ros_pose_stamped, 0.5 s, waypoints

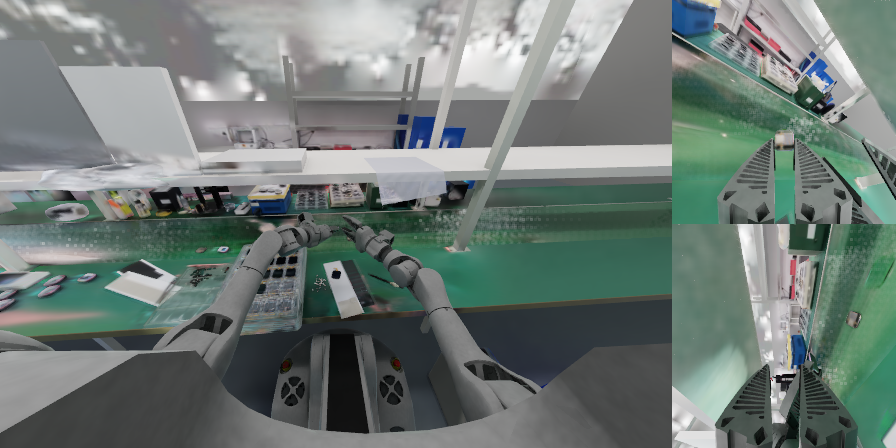R 462 -22 173, 85 53 1, 1 0 -100, 53. L 499 29 108, 79 -44 -43, -9 -77 63, 34. Base. Camera -239 23 594, 86 -1 -52, -1 -100 -1
right_pose: {position: {x: 0.4618, y: -0.0215, z: 0.1727}, orientation: {x: -0.617, y: 0.341, z: -0.344, w: 0.620}}
right_gripper: {position: 0.0528}
left_pose: {position: {x: 0.4986, y: 0.0292, z: 0.1080}, orientation: {x: 0.839, y: 0.108, z: 0.429, w: 0.318}}
left_gripper: {position: 0.0337}
base: {forward: 0.0000, left: 0.0000, turn_left: 0.000}

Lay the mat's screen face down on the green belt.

right_pose: {position: {x: 0.4519, y: -0.0281, z: 0.1725}, orientation: {x: -0.617, y: 0.341, z: -0.344, w: 0.620}}
right_gripper: {position: 0.0542}
left_pose: {position: {x: 0.5177, y: 0.0341, z: 0.0815}, orientation: {x: 0.878, y: 0.013, z: 0.444, w: 0.181}}
left_gripper: {position: 0.0278}
base: {forward: -0.0001, left: 0.0001, turn_left: 0.000}
